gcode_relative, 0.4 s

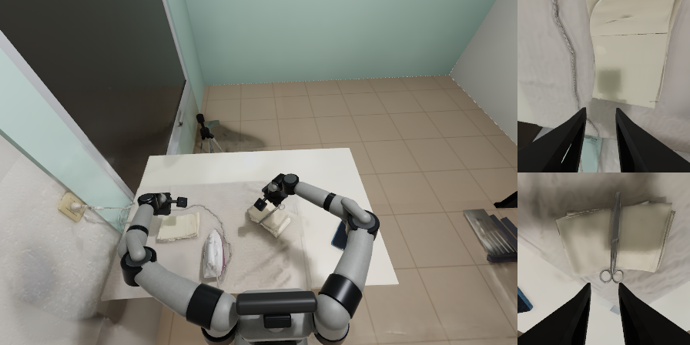R 470 -38 169, -1 0 -100, 73 68 -1, 29. L 469 466 143, 14 9 -99, -99 -4 -14, 31. Camera -100 25 1129, 62 0 -79, -3 -100 -3

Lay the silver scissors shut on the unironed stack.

M2
